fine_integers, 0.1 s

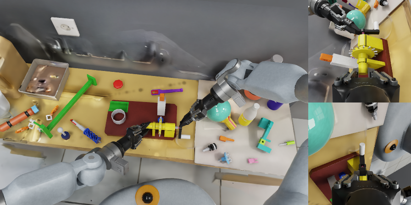R 420 -196 95, -18 73 -66, -82 26 51, 18. L 449 -66 76, 52 -76 -40, -48 12 -87, 24. Camera 84 -4 991, 45 -10 -89, -23 -97 0
42027,-19602,9517,-13573,22992,11540,1780,44927,-6575,7576,-11312,22382,-16347,2387

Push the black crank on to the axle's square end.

42322,-18645,9520,-13585,22969,11536,0,44803,-7050,7382,-11327,22464,-16371,0
